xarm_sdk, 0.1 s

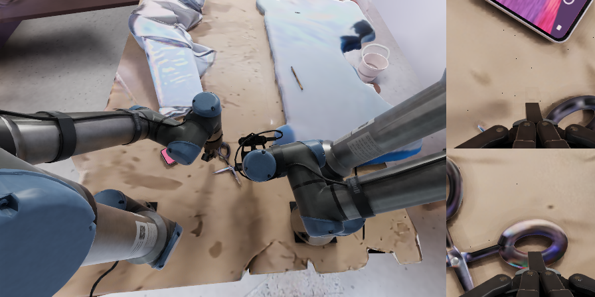R 197 -109 37, 38 -8 -92, 3 -99 10, 0. L 245 39 34, 0 0 -100, 90 -44 0, 0. Camera -102 -8 762, 46 1 -89, 0 -100 -1
right.set_servo_cartesian([196.9, -109.0, 37.0, 174.0, -22.3, 4.2])
right.set_gripper_position(1)
left.set_servo_cartesian([245.0, 38.7, 33.6, -179.9, 0.1, 64.2])
left.set_gripper_position(2)

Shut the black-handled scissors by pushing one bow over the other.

right.set_servo_cartesian([196.9, -109.3, 27.3, 173.9, -22.2, 4.2])
right.set_gripper_position(2)
left.set_servo_cartesian([244.3, 37.9, 16.4, -179.7, 0.2, 64.0])
left.set_gripper_position(0)
